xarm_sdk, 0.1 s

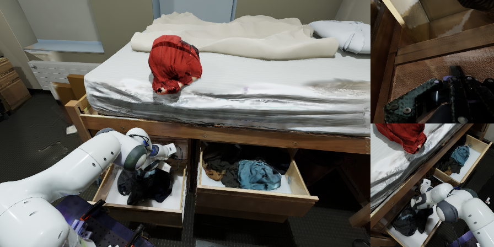R 737 51 -623, 59 3 -81, -3 100 2, 1. Camera 21 -434 403, 68 36 -64, 47 -88 0
arm.set_servo_cartesian([737.1, 50.8, -623.0, 178.7, 35.9, -178.9])
arm.set_gripper_position(13)

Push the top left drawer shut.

arm.set_servo_cartesian([742.6, 53.0, -619.1, 178.4, 36.5, -178.9])
arm.set_gripper_position(9)
